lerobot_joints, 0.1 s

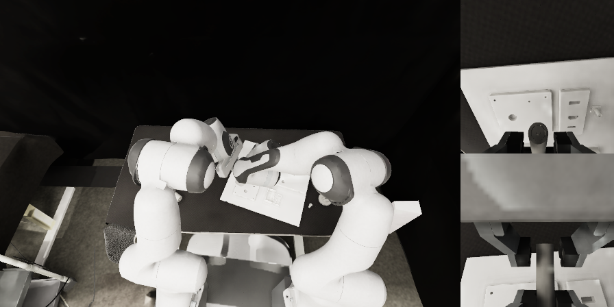R joints -10 29 38 -135 19 175 -21, 491 32 103, 15 41 -90, 94 -34 0, 14. L joints -6 21 -9 -126 -36 139 -10, 505 67 113, -15 -41 -90, 94 -35 0, 24. Camera -145 49 1152, 57 4 -82, 7 -100 1
{"right_j1.pos": -10.1, "right_j2.pos": 28.6, "right_j3.pos": 38.2, "right_j4.pos": -134.8, "right_j5.pos": 18.9, "right_j6.pos": 175.5, "right_j7.pos": -21.5, "right_grip.pos": 18, "left_j1.pos": -6.0, "left_j2.pos": 21.4, "left_j3.pos": -9.0, "left_j4.pos": -126.4, "left_j5.pos": -35.6, "left_j6.pos": 139.1, "left_j7.pos": -10.1, "left_grip.pos": 30}

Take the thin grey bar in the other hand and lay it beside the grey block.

{"right_j1.pos": -10.1, "right_j2.pos": 28.6, "right_j3.pos": 38.2, "right_j4.pos": -134.8, "right_j5.pos": 18.9, "right_j6.pos": 175.5, "right_j7.pos": -21.4, "right_grip.pos": 0, "left_j1.pos": -6.0, "left_j2.pos": 21.4, "left_j3.pos": -9.0, "left_j4.pos": -126.4, "left_j5.pos": -35.7, "left_j6.pos": 139.1, "left_j7.pos": -10.1, "left_grip.pos": 0}
